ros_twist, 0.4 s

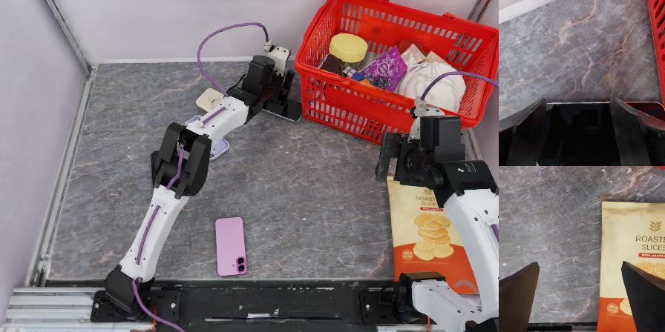R 259 -284 183, 64 3 -77, -7 -99 -9, 83. L 615 -28 51, 79 -39 -48, -44 -90 -1, 62. Camera -163 13 957, 49 3 -87, 1 -100 -3

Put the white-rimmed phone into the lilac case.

right_twist: {linear: {x: 0.000, y: 0.000, z: 0.000}, angular: {x: 0.00, y: 0.00, z: 0.00}}
right_gripper: {position: 0.083}
left_twist: {linear: {x: 0.038, y: -0.025, z: -0.041}, angular: {x: -0.01, y: -0.05, z: -0.01}}
left_gripper: {position: 0.062}
